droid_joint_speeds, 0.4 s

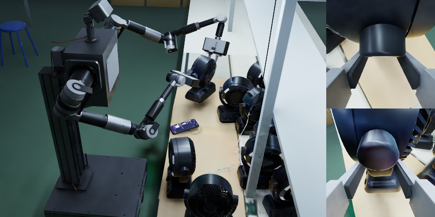R joints 149 -109 -142 -65 39 51 5, 487 301 225, 41 79 -47, 87 -50 -8, 36. L joints -146 -65 108 -61 -61 120 105, 594 490 230, -19 -43 -88, -86 50 -6, 36. Camera 501 -1561 1284, -8 82 -56, 99 10 0

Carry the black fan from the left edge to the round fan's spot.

[0.02, 0.12, 0.02, -0.15, 0.13, 0.15, -0.06, 1.00, 0.07, -0.05, -0.02, -0.18, -0.02, 0.03, -0.20, 1.00]
